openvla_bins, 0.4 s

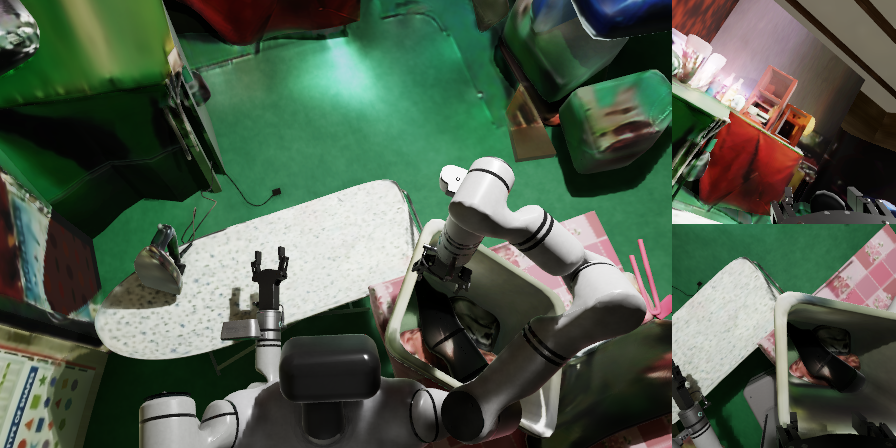R 184 100 949, 0 44 90, 93 34 -17, 64. L -159 75 1280, -2 -96 29, 86 -17 -49, 64. Camera 1397, -1 -35 -94

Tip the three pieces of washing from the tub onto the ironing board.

123 132 127 124 130 132 255 129 129 129 130 129 127 255
